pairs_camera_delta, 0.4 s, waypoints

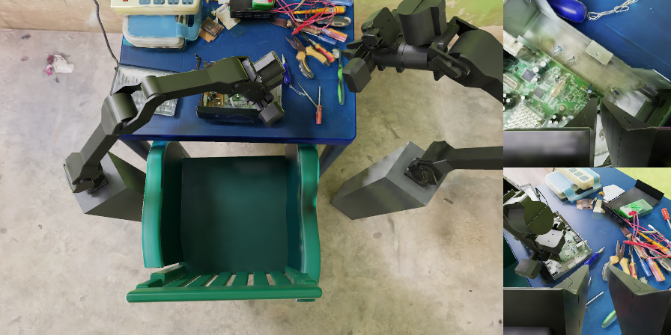R 216 -261 691, -57 -33 75, 64 -75 16, 17. L 40 -207 937, 34 0 94, 53 82 -19, 3. Camera 897, -1 -22 -98

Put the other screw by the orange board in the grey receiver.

R: position x=+0 y=+0 z=+0 grip=+1 | L: position x=+0 y=-1 z=+0 rotation rx=+0.5 ry=-0.2 rz=-0.7 grip=-1
